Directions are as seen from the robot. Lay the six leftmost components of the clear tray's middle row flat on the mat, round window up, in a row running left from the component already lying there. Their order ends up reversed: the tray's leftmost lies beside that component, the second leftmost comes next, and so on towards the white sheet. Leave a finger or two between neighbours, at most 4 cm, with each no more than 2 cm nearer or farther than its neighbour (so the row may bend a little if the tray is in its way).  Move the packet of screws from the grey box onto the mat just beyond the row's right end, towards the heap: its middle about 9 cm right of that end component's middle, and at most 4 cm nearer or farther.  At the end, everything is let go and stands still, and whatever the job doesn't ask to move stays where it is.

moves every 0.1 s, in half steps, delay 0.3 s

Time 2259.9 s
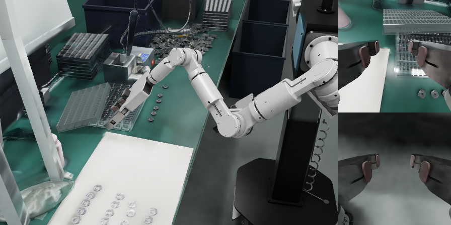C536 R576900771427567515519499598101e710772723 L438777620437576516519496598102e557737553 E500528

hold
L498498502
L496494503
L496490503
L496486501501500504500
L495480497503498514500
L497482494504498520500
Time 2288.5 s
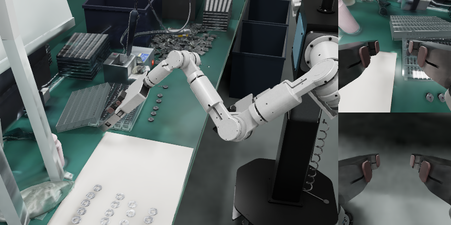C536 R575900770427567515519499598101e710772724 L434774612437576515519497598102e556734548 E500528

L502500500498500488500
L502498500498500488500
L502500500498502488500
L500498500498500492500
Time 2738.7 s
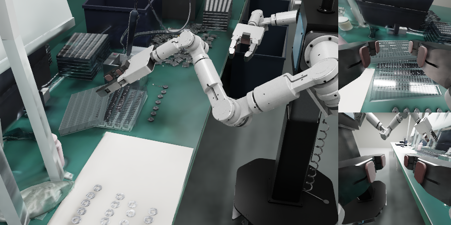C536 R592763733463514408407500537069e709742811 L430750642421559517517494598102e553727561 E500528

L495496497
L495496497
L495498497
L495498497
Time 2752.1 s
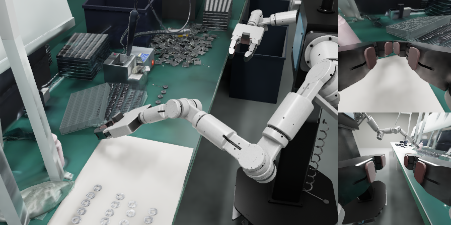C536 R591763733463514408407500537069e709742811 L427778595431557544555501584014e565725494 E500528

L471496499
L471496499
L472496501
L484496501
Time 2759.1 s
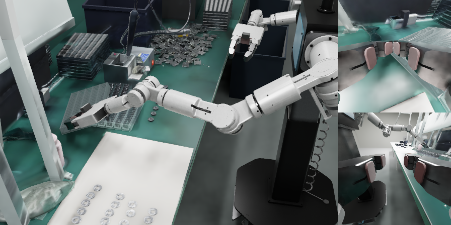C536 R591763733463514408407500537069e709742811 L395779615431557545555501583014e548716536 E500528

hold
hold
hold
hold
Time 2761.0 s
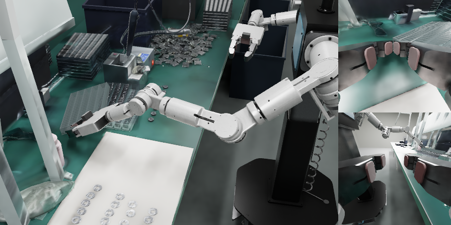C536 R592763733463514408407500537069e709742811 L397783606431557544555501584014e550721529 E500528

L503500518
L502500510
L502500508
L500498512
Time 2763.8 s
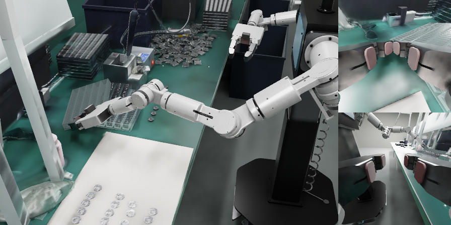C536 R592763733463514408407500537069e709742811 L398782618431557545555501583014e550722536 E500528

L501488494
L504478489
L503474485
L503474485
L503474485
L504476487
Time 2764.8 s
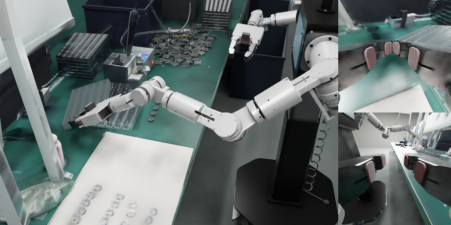C536 R592763733463514408407500537069e709742811 L400776613432558545555501583014e550721531 E500528

L504470501
L504470501
L502474500
L505478505500500500511
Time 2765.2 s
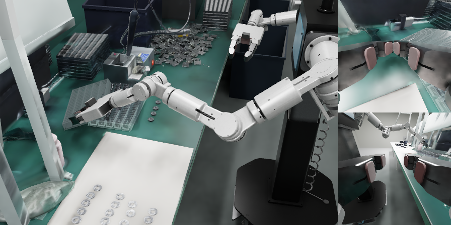C536 R592763733463514408407500537069e709742811 L401770614432558545555500583014e549720529 E500528

L510476510500498500511
L512476512500496500500
L514478511
L514478511500496500500
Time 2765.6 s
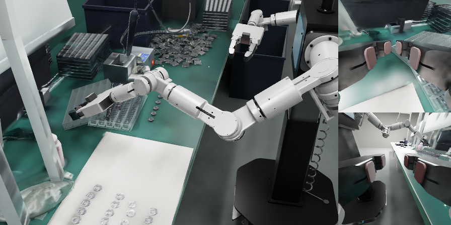C536 R592763733463514408407500537069e709742811 L402764614431557544554500584024e549718529 E500528

L512476512e502510510
L508484511
L510490512502496500524
L518492517502490500524
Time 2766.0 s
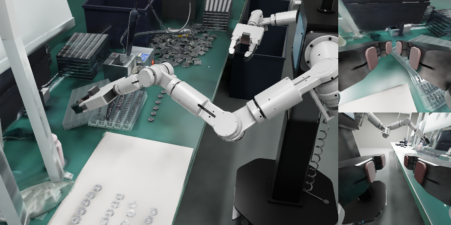C536 R592763733463514408407500537069e709742811 L404759616430558542551500586023e549719529 E500528

L521492523502490500506
L518492521502492500500
L518492521502492498500
L520492521500492498500
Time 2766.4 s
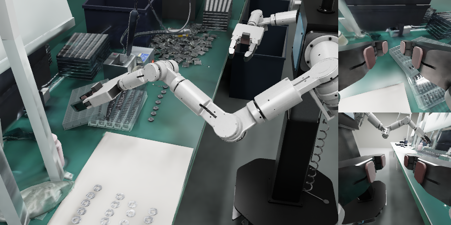C536 R592763733463514408407500537069e709742811 L408756619427557538546499589047e550722532 E500528

L514492518500494500500
L513492516502494500525
L518494519502492500525
L519492523502492500506
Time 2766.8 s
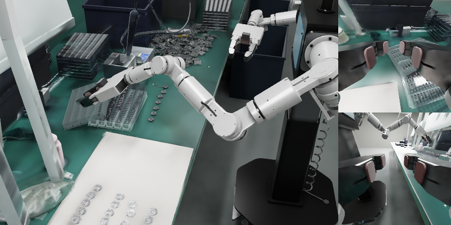C536 R592763733463514408407500537069e709742811 L411755623426558535541498591045e550724536 E500528

L521494524502494500500
L521492523500494500500
L521494523500492500500
L518494521502492500500
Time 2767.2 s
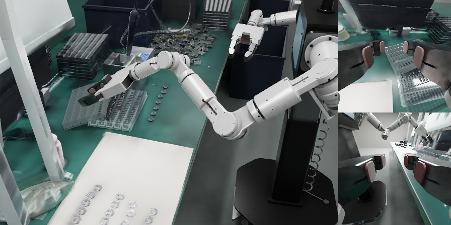C536 R592763733463514408407500537069e709742811 L415754627424558530535497594067e551726541 E500528

L518494521502494498524
L516494519502494498523
L516492519502494500506
L516494517500494500500
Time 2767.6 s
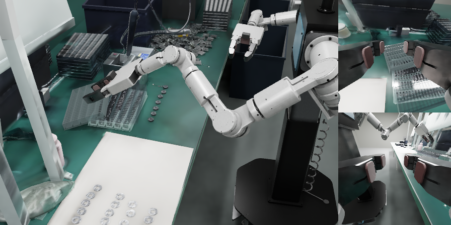C536 R592763733463514408407500537069e709742811 L419754630423558526529496595084e551727546 E500528

L513496516500494500500
L511494516
L510494512502496500500
L508496511
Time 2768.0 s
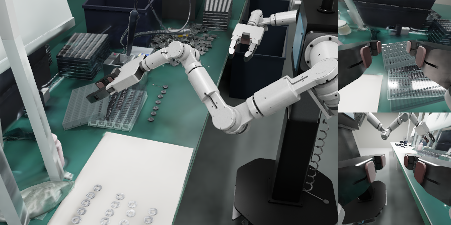C536 R592763733463514408407500537069e709742811 L422752634422558523525495597091e552727550 E500528

L509496513500498500500
L508496509500496500500
L508498509
L507498507500498500500
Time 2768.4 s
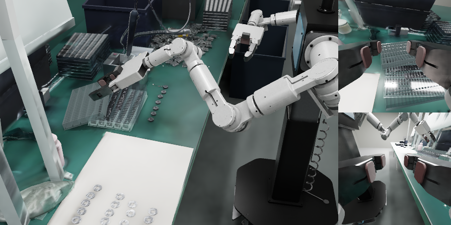C536 R592763733463514408407500537069e709742811 L424752636422558521522494597090e552728554 E500528

L505496505502496500509
L505498507502498500510
L505498507
L503498504500498500500
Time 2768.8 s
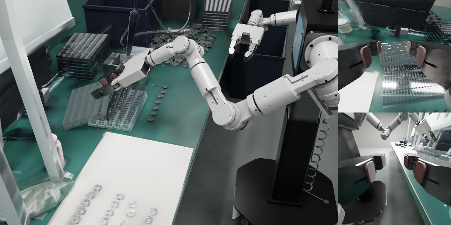C536 R592763733463514408407500537069e709742811 L426751638421558520520493598099e552728556 E500528

L503498504
L505498505
L505498503500498498500
L503496506
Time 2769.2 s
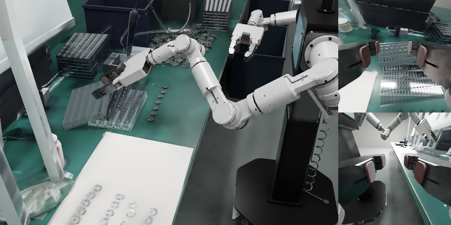C536 R592763733463514408407500537069e709742811 L426750639421558519519493598098e553727557 E500528

L503494506
L503498504500498500500
L503498506
L505498505
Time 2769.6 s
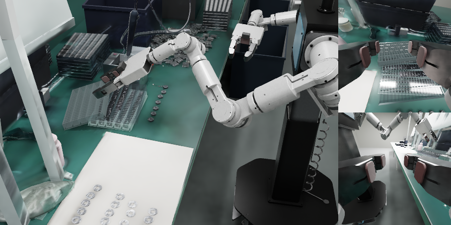C536 R592763733463514408407500537069e709742811 L427750639421559518518493598098e553727559 E500528

L505498503500498500500
L503498504
L501498504
hold
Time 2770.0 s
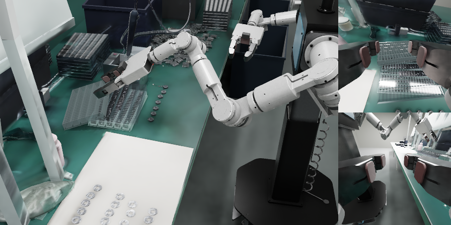C536 R591763733463514408407500537069e709742811 L428750640421559517516493598098e553726560 E500528

hold
hold
hold
hold
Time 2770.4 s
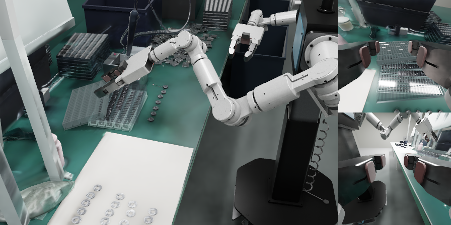C536 R592763733463514408407500537069e709742811 L428750641421559517516493598098e553726561 E500528

hold
hold
hold
hold
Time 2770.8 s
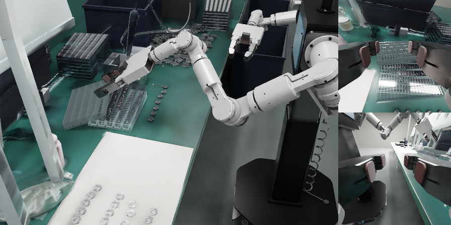C536 R592763733463514408407500537069e709742811 L428750641421559517516493598098e553726561 E500528

hold
hold
hold
hold
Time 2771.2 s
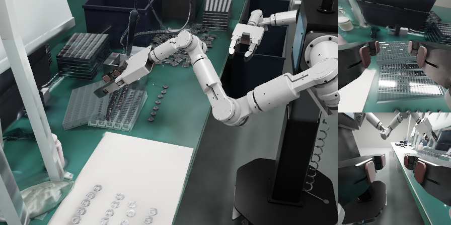C536 R592763733463514408407500537069e709742811 L428750641421559517516493598098e553726561 E500528

hold
hold
hold
hold
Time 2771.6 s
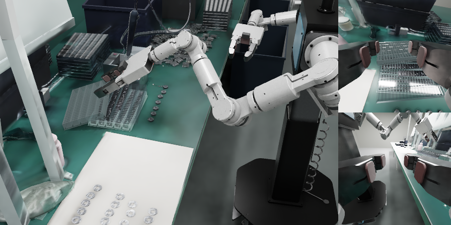C536 R592763733463514408407500537069e709742811 L428750641421559517516493598098e553726561 E500528

hold
hold
hold
hold
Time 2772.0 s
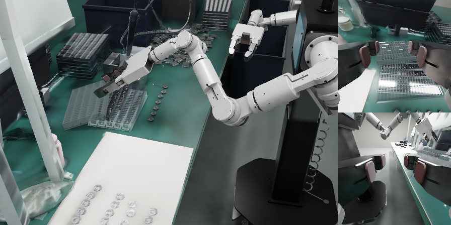C536 R592763733463514408407500537069e709742811 L428750641421559517516493598098e553726561 E500528

hold
hold
hold
hold
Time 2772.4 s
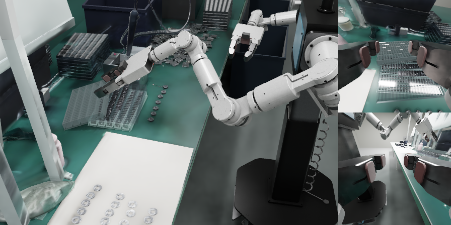C536 R592763733463514408407500537069e709742811 L428750641421559517516493598098e553726561 E500528

hold
hold
hold
hold
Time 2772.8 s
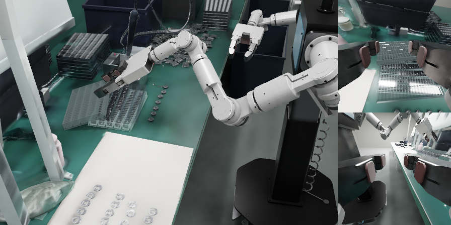C536 R592763733463514408407500537069e709742811 L428750641421559517516493598099e553726561 E500528

hold
hold
hold
hold
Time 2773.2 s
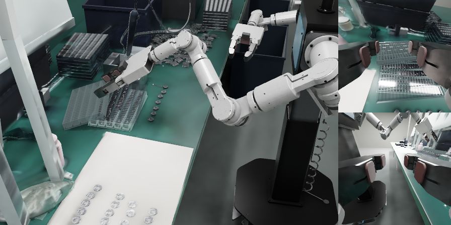C536 R592763733463514408407500537069e709742811 L428750641421559517516493598100e553726561 E500528

hold
hold
hold
hold
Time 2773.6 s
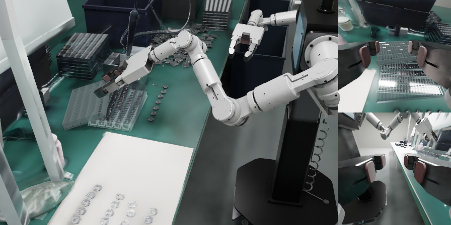C536 R592763733463514408407500537069e709742811 L428750641421559517516493598100e553726561 E500528

hold
hold
hold
hold
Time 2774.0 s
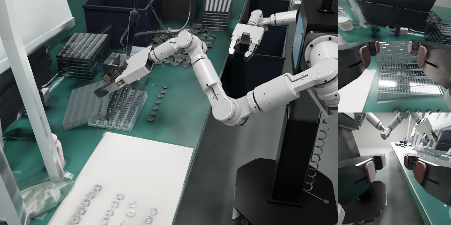C536 R592763733463514408407500537069e709742811 L428750641421559517516493598100e553726561 E500528

hold
hold
hold
hold
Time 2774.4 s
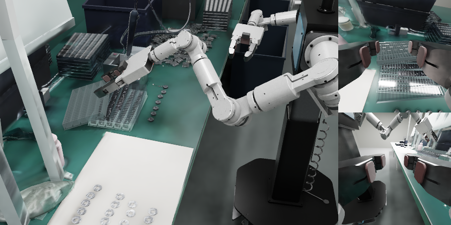C536 R592763733463514408407500537069e709742811 L428750641421559517516493598100e553726561 E500528

hold
hold
hold
hold
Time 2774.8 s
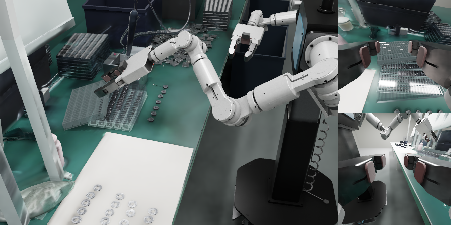C536 R592763733463514408407500537069e709742811 L428750641421559517516493598100e553726561 E500528

hold
hold
hold
hold
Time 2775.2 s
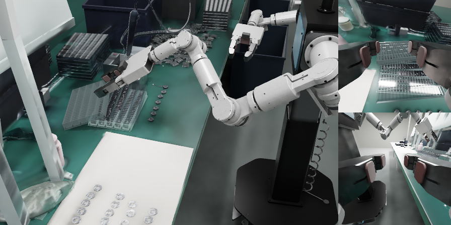C536 R592763733463514408407500537069e709742811 L428750641421559517516493598100e553726561 E500528

hold
hold
hold
hold
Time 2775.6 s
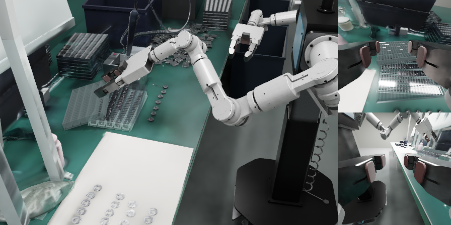C536 R592763733463514408407500537069e709742811 L428750641421559517516493598100e553726561 E500528

hold
hold
hold
hold
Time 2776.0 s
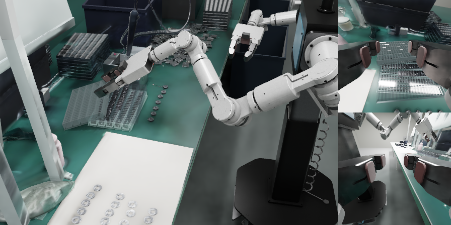C536 R592763733463514408407500537069e709742811 L428750641421559517516493598100e553726561 E500528

hold
hold
hold
hold
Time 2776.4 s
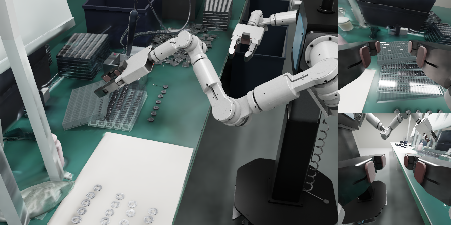C536 R592763733463514408407500537069e709742811 L428750641421559517516493598100e553726561 E500528

hold
hold
hold
hold
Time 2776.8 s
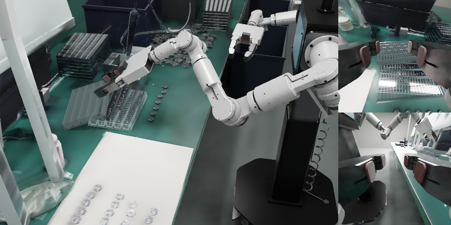C536 R592763733463514408407500537069e709742811 L428750641421559517516493598099e553726561 E500528

hold
hold
hold
hold
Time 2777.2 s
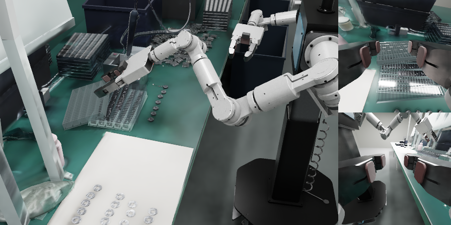C536 R592763733463514408407500537069e709742811 L428750641421559517516493598099e553726561 E500528

hold
hold
hold
hold
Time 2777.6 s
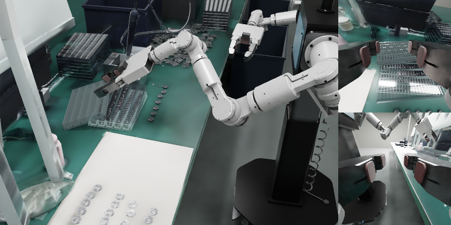C536 R592763733463514408407500537069e709742811 L428750641421559517516493598099e553726561 E500528

hold
hold
hold
hold
